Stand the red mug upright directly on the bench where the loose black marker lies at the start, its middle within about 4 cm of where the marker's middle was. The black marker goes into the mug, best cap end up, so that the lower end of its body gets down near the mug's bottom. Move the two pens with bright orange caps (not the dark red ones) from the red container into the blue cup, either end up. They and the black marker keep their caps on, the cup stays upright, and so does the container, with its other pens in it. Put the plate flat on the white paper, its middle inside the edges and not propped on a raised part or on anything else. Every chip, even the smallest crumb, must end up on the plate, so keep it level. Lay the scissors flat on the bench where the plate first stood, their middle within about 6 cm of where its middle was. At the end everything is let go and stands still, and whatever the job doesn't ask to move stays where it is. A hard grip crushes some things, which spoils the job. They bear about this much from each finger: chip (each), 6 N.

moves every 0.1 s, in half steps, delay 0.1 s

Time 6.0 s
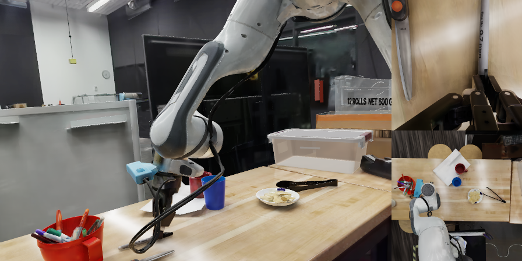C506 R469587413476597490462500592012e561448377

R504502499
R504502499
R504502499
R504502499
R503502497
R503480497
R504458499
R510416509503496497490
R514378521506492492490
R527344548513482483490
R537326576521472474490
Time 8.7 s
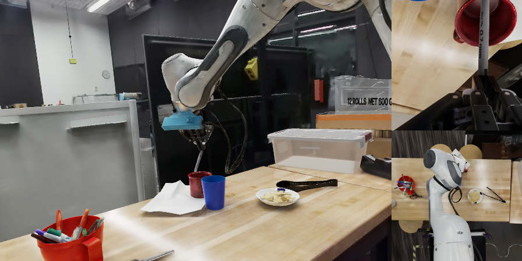C506 R505544490523587543411501545012e568446380

R484484514
R484484510
R482484510
R484486510
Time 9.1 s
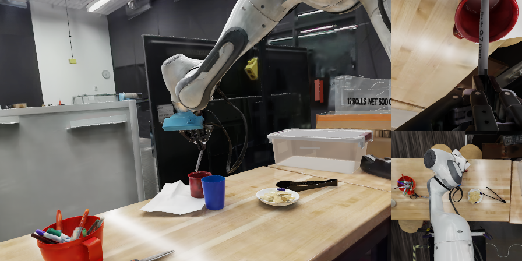C506 R505543490523587544410501544012e568447381

R486488507
R489492504
R494498502
hold
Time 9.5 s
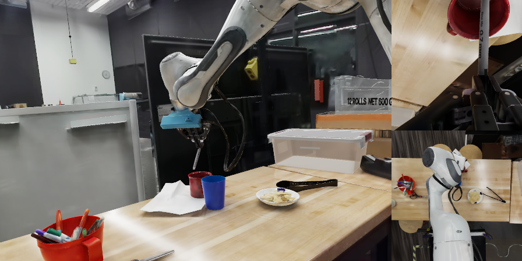C506 R502541492522586545410500543012e567447381

R504502499
R506500498
R505498496
R503498497
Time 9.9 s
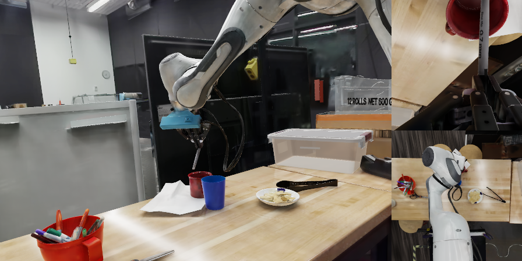C506 R503542492522586545410500544012e567447381

R503498497
R501498497
hold
hold
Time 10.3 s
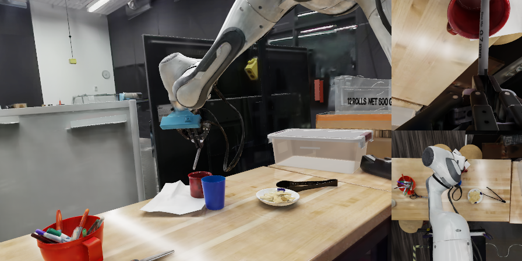C506 R503542492523586545410501544012e567447381

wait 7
R504496505508500497490
R506494513514500493490
R510494522530502488490
R510498528540502482490
R507530521537502485490
R503560514528502488490
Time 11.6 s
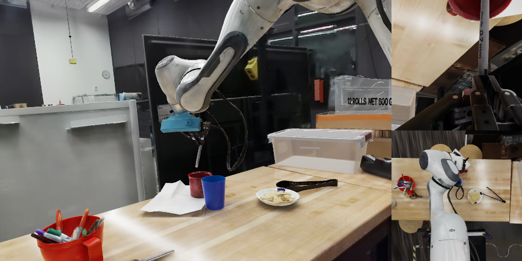C506 R504539496529576558410501543012e565448381

R499590503515502495490
R497606499508502499490
R492604496
R488598496504498505490
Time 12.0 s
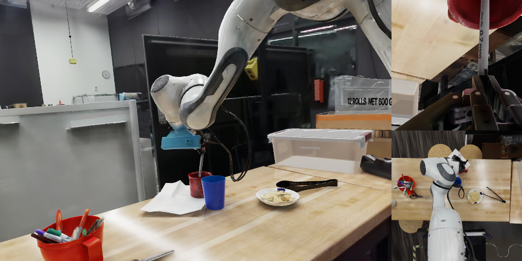C506 R505552495534571562411503545012e561451382

R488578496504498505490
R488560496502496506490
R490540497502496506490
R492524501503496508490
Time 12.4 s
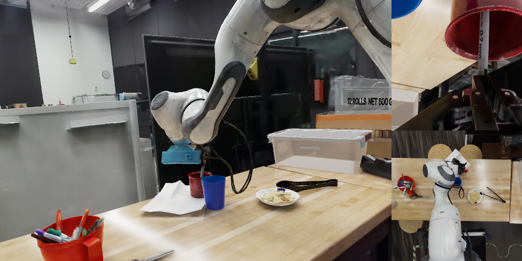C506 R504560494534571562411504545012e558455384

R492516501503498508490
R492514501502498506490
R491514499502498506519
R491514499502498506519
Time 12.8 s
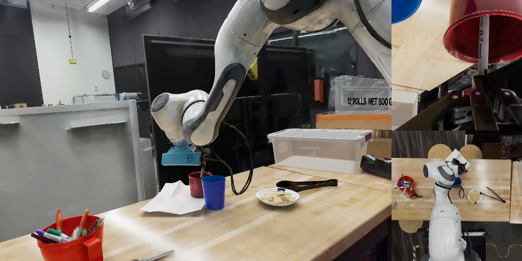C506 R504561495534570562411503545012e558455385

R496514499502498506519
R497512499501498504510
R500508500
hold
